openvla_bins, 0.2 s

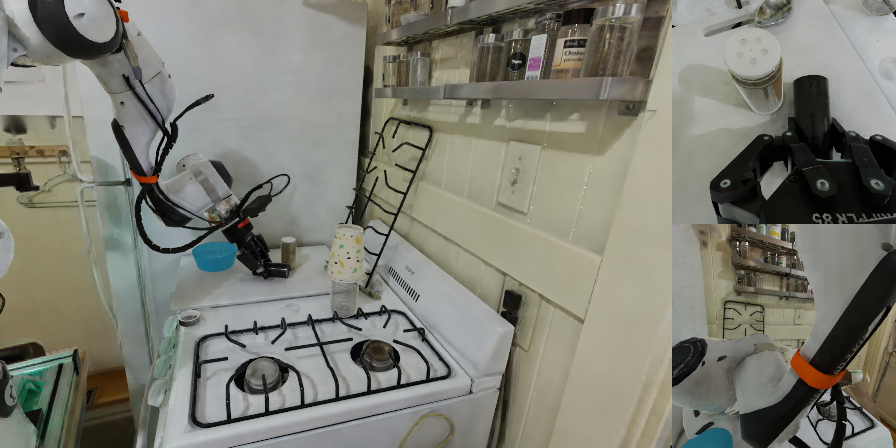R -179 124 976, 54 81 22, -10 32 -94, 39. Camera 496, 5 -94 -33

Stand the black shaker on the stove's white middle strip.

128 109 122 127 128 128 1
